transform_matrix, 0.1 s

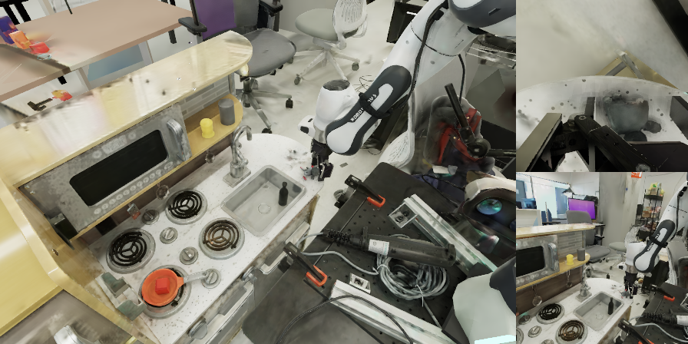R 517 -229 8, -2 1 -100, -81 59 2, 73. Camera 204 388 755, 46 -47 -75, -71 -70 0
matrix: -0.587 -0.810 -0.022 0.517 -0.810 0.587 0.008 -0.229 0.006 0.023 -1.000 0.008; gripper: 0.073

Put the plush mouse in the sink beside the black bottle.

matrix: -0.579 -0.815 -0.002 0.523 -0.815 0.579 0.002 -0.227 -0.001 0.003 -1.000 0.007; gripper: 0.072
